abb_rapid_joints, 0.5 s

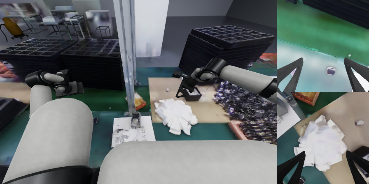R joints -33 63 -35 -121 22 57 -46, 499 -203 205, 18 32 -93, 86 -51 0, 89. L joints 1 35 36 -117 60 90 19, 484 447 223, 52 13 -85, 26 -97 1, 89. Torso joints 709. Base. Camera 65 60 650, 70 0 -72, -1 -100 -1
T_ROB_R: MoveAbsJ [-32.9,63.0,-34.6,-120.6,21.9,57.4,-45.7], vmax, fine, tool0;
T_ROB_R: g_MoveTo 89.2;
T_ROB_L: MoveAbsJ [1.1,35.1,35.8,-117.5,60.0,89.6,19.2], vmax, fine, tool0;
T_ROB_L: g_MoveTo 89.3;
Set_torso [708.7];
Set_base [0.0,0.0,0.0];

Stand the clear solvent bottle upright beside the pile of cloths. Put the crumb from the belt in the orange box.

T_ROB_R: MoveAbsJ [-25.7,64.3,-34.5,-125.2,24.1,47.9,-41.7], vmax, fine, tool0;
T_ROB_R: g_MoveTo 83.1;
T_ROB_L: MoveAbsJ [3.8,44.7,25.6,-118.0,55.5,83.4,7.9], vmax, fine, tool0;
T_ROB_L: g_MoveTo 33.0;
Set_base [0.1,0.0,0.0];
